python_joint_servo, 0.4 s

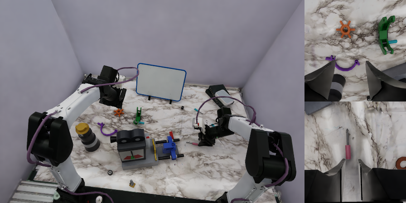R joints -2 104 61 -44 -40 -84, 313 -237 33, 6 63 -77, 99 -12 -2, 26. L joints -12 102 88 -45 1 0, 412 224 154, 50 -10 -86, -20 -98 0, 60. Camera -77 5 810, 63 4 -78, 9 -100 3
right.servo_j([-0.044, 1.812, 1.065, -0.766, -0.690, -1.459])
right.gripper.move(0.026)
left.servo_j([-0.201, 1.783, 1.535, -0.785, 0.017, -0.007])
left.gripper.move(0.060)

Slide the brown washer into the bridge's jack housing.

right.servo_j([-0.092, 1.846, 1.238, -0.788, -0.682, -1.308])
right.gripper.move(0.049)
